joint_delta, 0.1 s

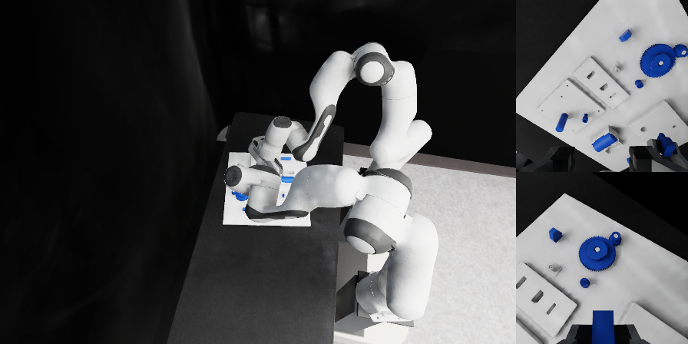R joints -49 31 48 -139 -43 171 35, 524 -164 115, 26 25 -93, 69 -72 0, 12. L joints -11 20 -13 -117 -28 127 -15, 500 -36 190, -26 -38 -89, 82 -57 0, 37. Camera 400 562 1298, 10 -52 -85, -98 -18 0

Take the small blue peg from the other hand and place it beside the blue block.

R437486591461507469441488 L468557491554504515464501
